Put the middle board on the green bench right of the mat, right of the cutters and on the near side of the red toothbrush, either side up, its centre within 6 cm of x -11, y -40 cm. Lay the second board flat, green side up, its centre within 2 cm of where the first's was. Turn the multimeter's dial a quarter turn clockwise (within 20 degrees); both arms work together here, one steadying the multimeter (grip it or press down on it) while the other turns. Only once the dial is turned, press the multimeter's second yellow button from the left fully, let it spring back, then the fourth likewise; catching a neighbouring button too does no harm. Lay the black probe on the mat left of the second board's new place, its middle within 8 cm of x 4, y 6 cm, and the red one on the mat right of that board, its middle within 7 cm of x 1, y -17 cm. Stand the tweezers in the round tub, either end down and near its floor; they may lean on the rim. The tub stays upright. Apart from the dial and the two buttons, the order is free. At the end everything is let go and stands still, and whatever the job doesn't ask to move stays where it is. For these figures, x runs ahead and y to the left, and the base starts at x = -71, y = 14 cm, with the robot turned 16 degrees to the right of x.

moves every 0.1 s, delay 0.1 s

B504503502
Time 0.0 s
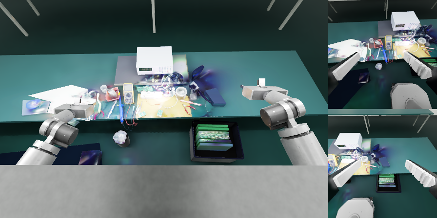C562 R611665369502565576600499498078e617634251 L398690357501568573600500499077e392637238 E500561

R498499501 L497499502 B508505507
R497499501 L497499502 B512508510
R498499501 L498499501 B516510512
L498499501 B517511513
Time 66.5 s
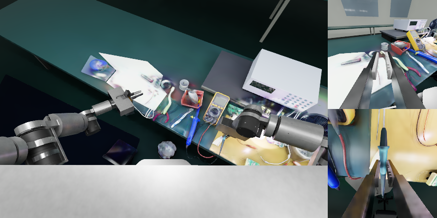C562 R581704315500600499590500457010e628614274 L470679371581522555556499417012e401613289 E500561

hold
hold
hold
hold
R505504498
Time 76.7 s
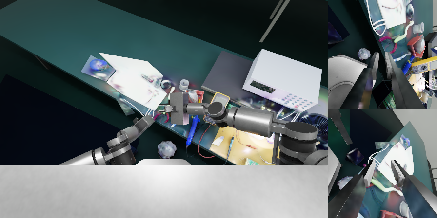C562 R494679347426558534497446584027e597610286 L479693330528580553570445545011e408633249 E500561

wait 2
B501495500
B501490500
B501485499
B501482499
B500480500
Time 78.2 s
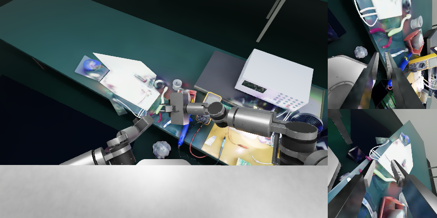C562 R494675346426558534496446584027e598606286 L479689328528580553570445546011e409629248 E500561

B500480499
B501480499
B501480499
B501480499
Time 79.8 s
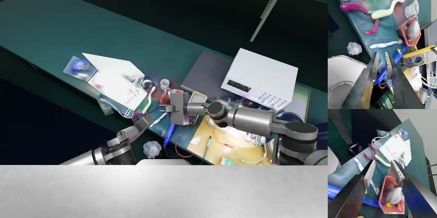C562 R497680346426558534496446584027e600611285 L482694328528580553570445545011e411634248 E500561

B501479499
B501479499
B500479500
B500480500
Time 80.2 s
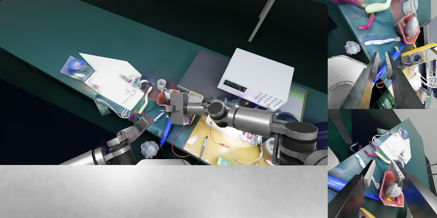C562 R494677345426558534496446584027e597608285 L479691328528580553570445545011e408630247 E500561

B500480499
B500480499
B500480499
B500480499
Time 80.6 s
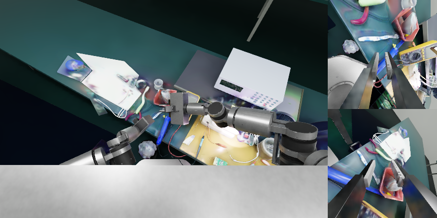C563 R494678344426558534496446584027e598609284 L479692327528580553570445546011e409632246 E500561

B500479499
B500479499
B500479499
B500479499
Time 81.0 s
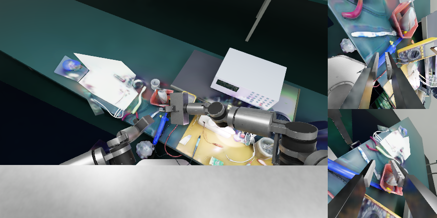C562 R496679348426558534496446584027e599610288 L481693331528580553570445546011e410632250 E500561

B501480499
B501480500
B501480499
B500480499
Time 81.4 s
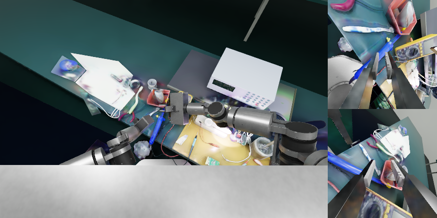C562 R493680345426558534496446584027e597611285 L479695328528580553570445546011e408634248 E500561

B500480499
B500480499
B500480499
B500479499
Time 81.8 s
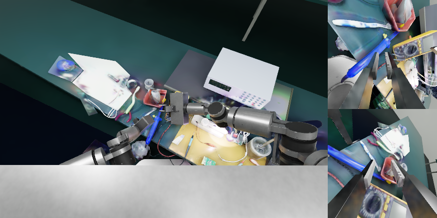C562 R493675346426558534496446584027e596606286 L478689329528580553570445546011e407628249 E500561

B500479499
B500479499
B500479499
B500480499
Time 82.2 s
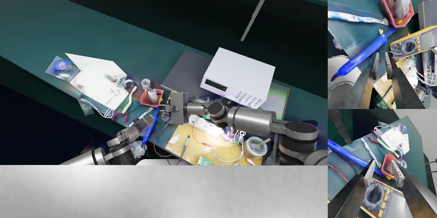C562 R496680347426558534496446584027e599611287 L481694330528580553570445546011e411634249 E500561

B500480499
B501480499
B501480499
B501480499
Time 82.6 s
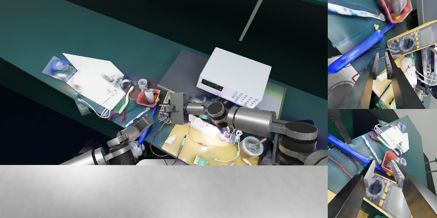C562 R497680346426558533496446584027e601611286 L483694328528580553570445546011e412633247 E500561

B500480500
B500480500
B504482499
B508483500
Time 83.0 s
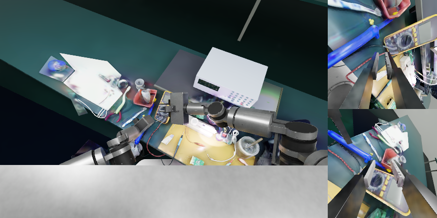C561 R495676349426558534497446584027e598607289 L480690332528580553570445545011e409630251 E500561

B512485500
B515486500
B516487500
B516488500
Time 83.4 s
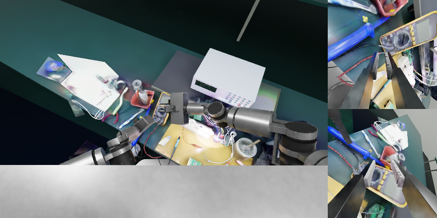C563 R496681344426558534496446584027e600612284 L481695327528580553570445545011e411635247 E500561

B516488500
B516488500
B516487500
B516487500
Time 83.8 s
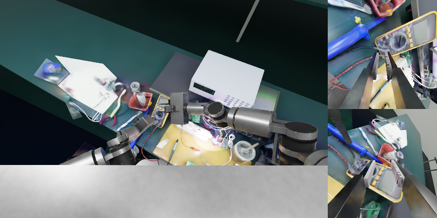C562 R493678348427558535497446584027e596609286 L478693331529580553571445545011e407632251 E500561

B516487500
B516487500
B516487500
B516487500
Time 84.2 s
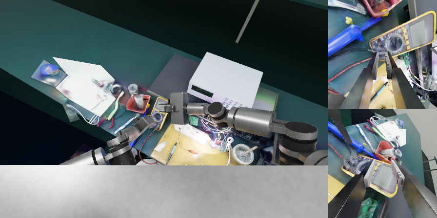C562 R490679345426558533495446584027e594610286 L475693328527580553570445546011e405633247 E500561

B516487500
B516488500
B516488500
B516488500
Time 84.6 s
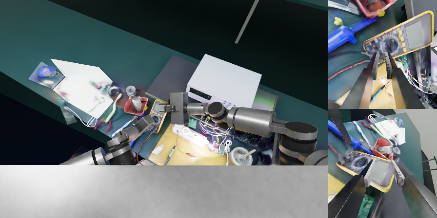C562 R495677350427558535497446584027e598608289 L480691333528580553570445545011e409631253 E500561

B515487500
B515487500
B515487500
B512490500
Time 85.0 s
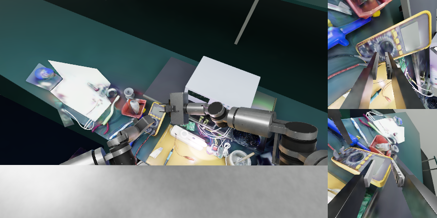C562 R498681349426558533496446584027e602612290 L483695332528580553570445546011e413635251 E500561

B508493500
B504496500
hold
hold
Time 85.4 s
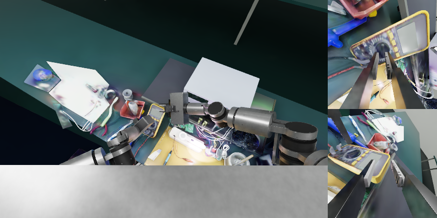C562 R499677342426558534496446584027e603608282 L485692325528580553570445546011e414631244 E500561

hold
R499503500500500499492 L501503501500501500509
R499505500500500499492 L502505502500501500509
R499504499 L502504503
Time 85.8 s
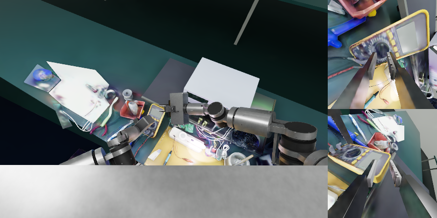C562 R499678342427559534496446584022e602608282 L485692325528580553570445545019e414631244 E500561

R499504499 L503504503
R499503500 L502503501
R498503499500501501490 L501502501500500499506
R499503499500501500490 L501503502499500499506
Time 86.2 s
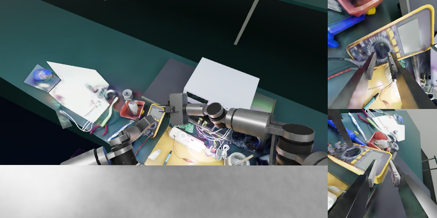C562 R499679342427559534496446584017e601609281 L486693326529580553570445545022e415630245 E500561

R499503499 L502503502
R499503500 L502502502
R499503499 L501502501
R499502499 L501502501
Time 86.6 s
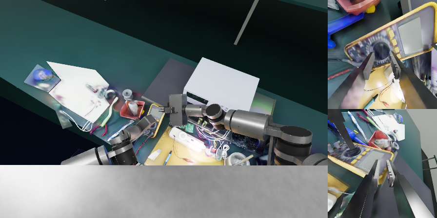C562 R499681342427559535496446584011e600610280 L487694326529580552570445545026e415630246 E500561

R500502500 L501502501
hold
R499502499500500500489 L501501501
R499502499500500500489 L501502501
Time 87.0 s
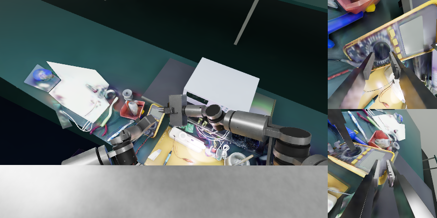C562 R499681342427559535496446584006e599611279 L487695327529580552570445546026e416630246 E500561

R499502500 L501501501
R500503500 L500501501
R499502499 L500502502
R499502499 L501502502
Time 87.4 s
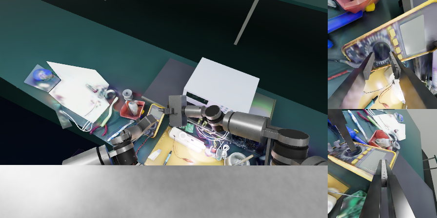C562 R498682342427559535496446584000e598611278 L487696327529580552570445546026e416630247 E500561

R499502500
R499503500 L500501501
R499502499 L500501501
hold
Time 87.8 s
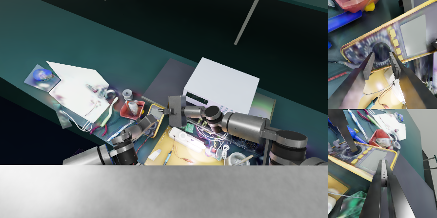C562 R498683341427559535496446584000e596612277 L487696328529580552570445546026e416630247 E500561

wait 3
L500501500
L501502501
L501502501
L500502501500500500493
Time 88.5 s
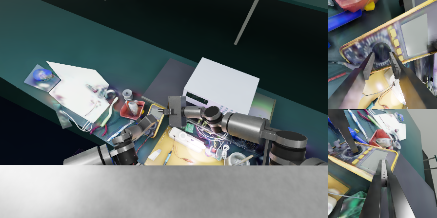C562 R498683341427559534496446584000e596612277 L487697328529580552570445546026e417630248 E500561

L500502501500500500493
L500502501
L501502501
L501502501
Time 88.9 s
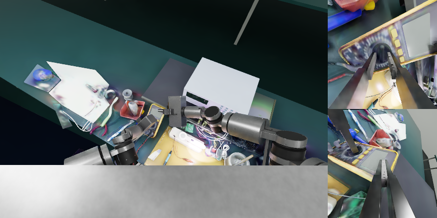C562 R498683341427559534496446584000e596612277 L488698328529580552570445546020e417629248 E500561

hold
L500501501
L500502502
L500502501
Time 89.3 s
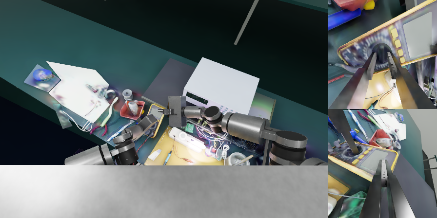C562 R498683341427559534496446584000e596612277 L488698329529580552570445546020e417629248 E500561

L500500500
L500500500
hold
hold
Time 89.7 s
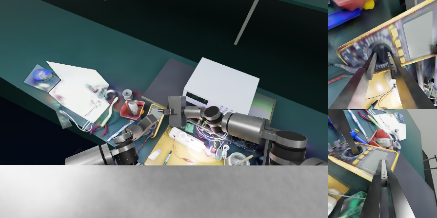C562 R498683341427559534496446584000e596612277 L488698329529580552570445546019e417629249 E500561

hold
L499500499
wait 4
R500501500500500500507
R501502500
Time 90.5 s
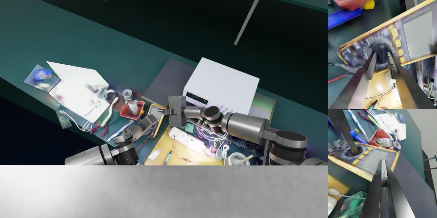C562 R498684341427559535496446584000e596612277 L488698329529580552570445546019e417629248 E500561

R501503499
R500503499
R500502499
R500500500
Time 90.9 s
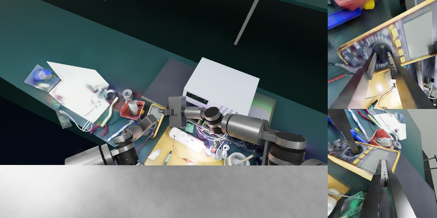C562 R498684341427559535496446584000e596613276 L488698328529580552570445546019e417629248 E500561

R500500500
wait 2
R500501500 L500500500500500500495
R500502500 L500500500500500500495
R501502499
L500500500500500500494
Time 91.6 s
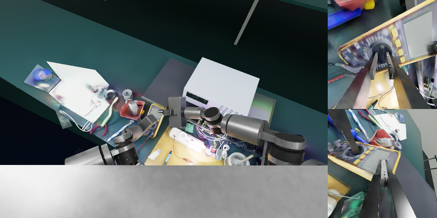C562 R498685341427559534496446584000e595613275 L488698328529580552570445546015e417629248 E500561

L500500500500500500495
L500500500500500500495
L500500500500500500495
L500500500500500500495
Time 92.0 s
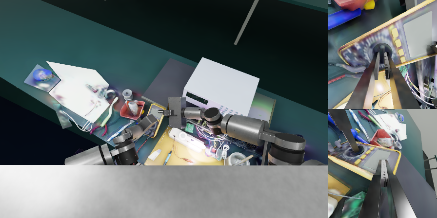C562 R498685340427559534496446584000e596613275 L488698328529580552570445546008e417629248 E500561

L500500500500500500495
L500500500500500500495
L500500500500500500507
hold
hold
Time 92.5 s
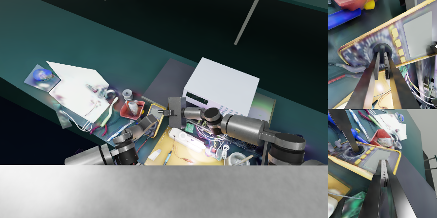C562 R498685340427559534496446584000e596613275 L488698328529580552570445546008e417629248 E500561

hold
R500501500
R501502500
R501502500
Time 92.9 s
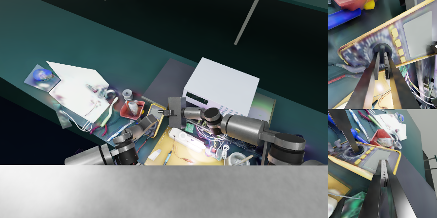C562 R498685341427559534496446584000e595613275 L488698328529580552570445546008e417629248 E500561

hold
hold
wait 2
L500500500502506504500
L500500500504512508500
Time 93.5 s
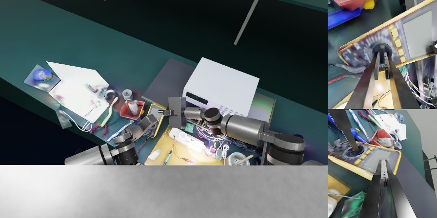C562 R498685341427559534496446584000e595613275 L488698328529580552571445544008e417629249 E500561

L500500500507519513500
L500500501510525517500
R501501500 L500500501510527517500
L499500501510527517500e496499506
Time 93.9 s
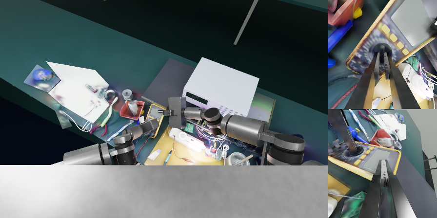C562 R498685341427559534496446584000e595613275 L488698328529580553590459512008e413629254 E500561

R500501500 L499500501509527518500e500500501
R501502500 L500500500509526518500
L500500500510526517500
L500500501510526517500
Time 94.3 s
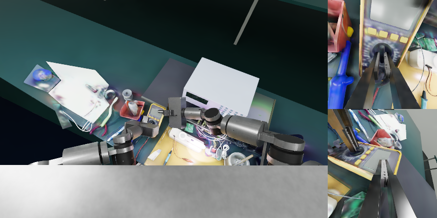C562 R498685340426558534496446584000e595613275 L488698328529580552594487469008e411628258 E500561

L500500500509527518500e499499503
L500500500509527518500e501501498
L500500500507520513500
L500500500505514509500
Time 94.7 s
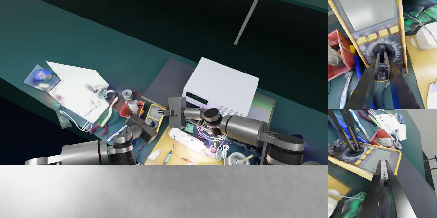C562 R498685340426558534496446584000e595613275 L488698328529580552574517434008e410627260 E500561

L500501500503508505500e501501497
Le501502495
hold
hold
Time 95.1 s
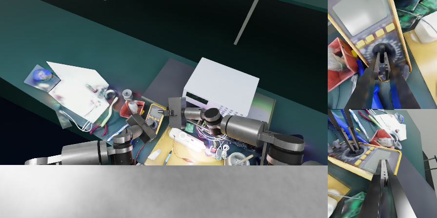C562 R498685340426558534496446584000e595613275 L488698328529580552566523428008e410627260 E500561

hold
L500499500500500500514
L500499500500500500509
L499496497e503506485
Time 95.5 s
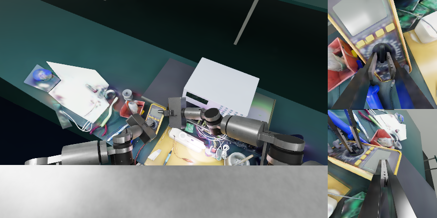C562 R498685340426558534496446584000e595613275 L488698328529580552565523428018e410627259 E500561

L497493495e503507479
L497492493499499499482
L497492494500499499482
L498496497e502503488
